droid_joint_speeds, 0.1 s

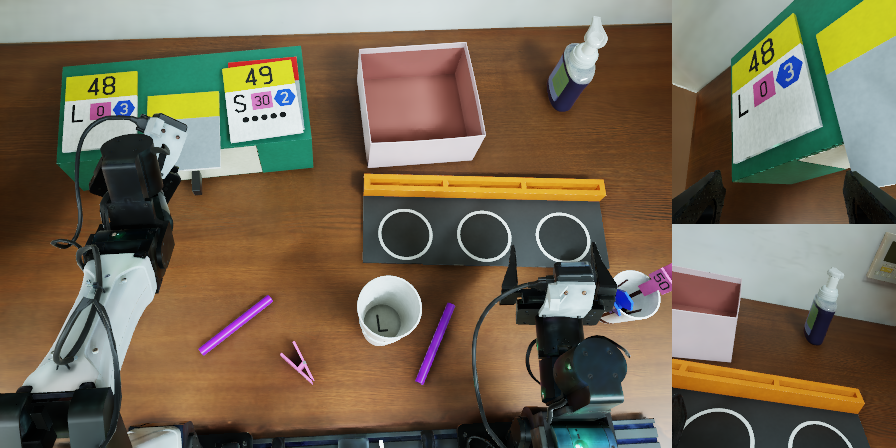R joints -2 2 1 -6 5 -14, 245 -274 174, 99 -12 -10, -10 -96 25, 98. L joints 0 83 48 2 -21 38, 417 313 174, 78 37 -51, -7 -75 -66, 56. Camera 26 38 897, 35 -2 -93, -4 -100 1

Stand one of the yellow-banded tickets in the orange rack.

[0.00, 0.00, 0.00, 0.00, 0.00, 0.00, 0.00, -0.29, -0.23, -0.65, 0.78, -0.44, 0.62, 0.42]
